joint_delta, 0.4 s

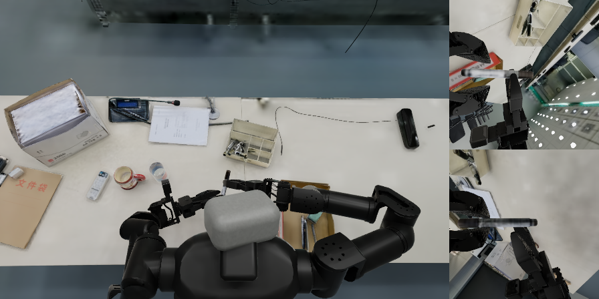R joints -62 -67 93 -140 60 -3 26, 320 14 222, 34 75 -57, -27 66 70, 17. L joints 31 17 10 -132 49 53 -44, 274 43 198, 38 -92 -9, -55 -30 78, 41. Camera 8 41 1311, 38 -1 -92, 1 -100 2

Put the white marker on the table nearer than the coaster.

R500500500500500500500483 L499506468509496478515459
